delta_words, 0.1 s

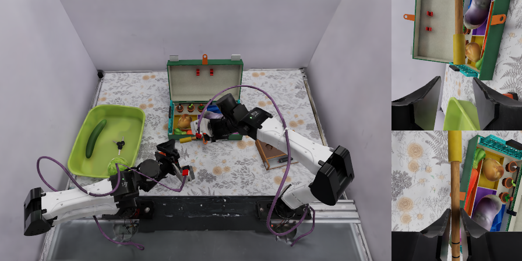R 28 774 444, -68 72 14, -19 -36 91, 11. L -98 780 400, 61 23 76, 15 91 -40, 45. Camera 972, -2 86 52, 100 3 0

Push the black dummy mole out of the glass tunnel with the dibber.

R right 0 close 11 L right 6 down 2 near 1 tipaway 1 cw 2 tipright 1 open 1
